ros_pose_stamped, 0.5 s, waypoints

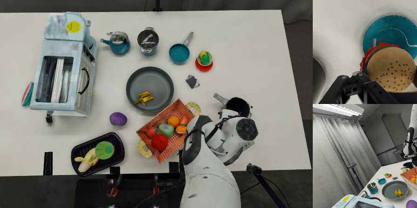R 422 -379 42, 1 0 -100, -53 85 -1, 64. Camera 387 -101 920, 20 -1 -98, 0 -100 1
pose: {position: {x: 0.4219, y: -0.3791, z: 0.0417}, orientation: {x: -0.274, y: 0.962, z: -0.003, w: 0.004}}
gripper: {position: 0.0640}

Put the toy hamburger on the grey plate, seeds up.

pose: {position: {x: 0.4193, y: -0.3769, z: 0.0967}, orientation: {x: -0.273, y: 0.962, z: 0.000, w: 0.002}}
gripper: {position: 0.0241}
